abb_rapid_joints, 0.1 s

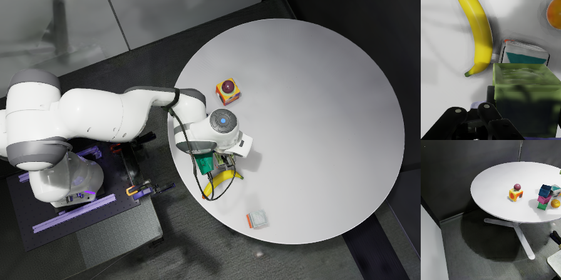R joints -8 4 -8 -132 0 139 -15, 505 -147 217, 2 -2 -100, 1 100 -2, 54. Camera 346 -398 1423, 11 25 -96, 92 -39 0
MoveAbsJ [-8.2,4.4,-7.7,-132.5,-0.3,139.0,-14.9], vmax, fine, tool0;
g_MoveTo 54.4;

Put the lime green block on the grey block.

MoveAbsJ [-10.9,8.8,-9.1,-126.5,2.4,135.4,-20.5], vmax, fine, tool0;
g_MoveTo 14.1;
